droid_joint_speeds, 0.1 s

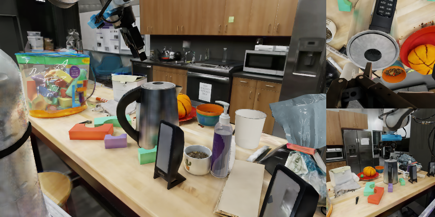R joints -14 -31 27 -145 -1 134 46, 462 71 300, 31 -19 -93, 56 83 2, 88. Camera -92 -405 375, 78 54 -33, 57 -82 -1

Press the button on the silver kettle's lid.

[-0.09, 0.06, 0.08, 0.00, -0.10, 0.08, 0.11, 0.00]
